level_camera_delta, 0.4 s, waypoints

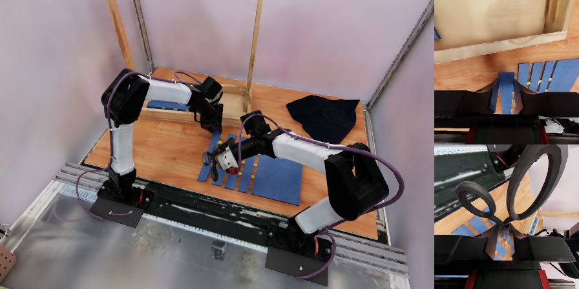R -10 676 502, -87 48 -5, -42 -71 56, 25. L -4 765 718, 38 86 34, 92 -29 -27, 36. Camera 810, 0 77 64, 100 0 0

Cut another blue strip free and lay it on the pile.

R505500508500500500475 L500500500500500500484
